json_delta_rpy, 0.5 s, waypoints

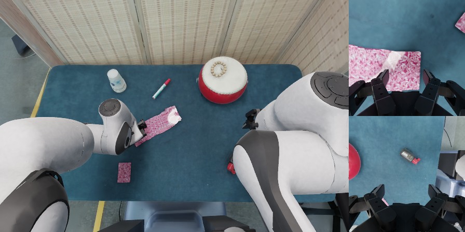R 338 -255 328, 4 1 -100, -100 1 -4, 85. L 471 152 26, 2 -4 -100, -55 84 -5, 66. Camera 199 -34 879, 39 0 -92, -4 -100 -2

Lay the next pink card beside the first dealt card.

{"left": {"position": {"x": 0.8, "y": 1.1, "z": -12.3}, "rotation": {"roll": 0.0, "pitch": -0.2, "yaw": 0.0}}}
